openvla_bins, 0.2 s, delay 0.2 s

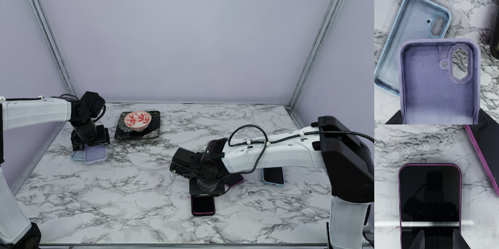R 58 210 680, 2 47 88, 100 -3 0, 29. L -350 81 788, -14 51 85, 94 -19 27, 74. Camera 645, 1 -76 -65

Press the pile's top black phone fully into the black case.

128 131 131 127 129 127 76 128 128 128 128 128 128 174
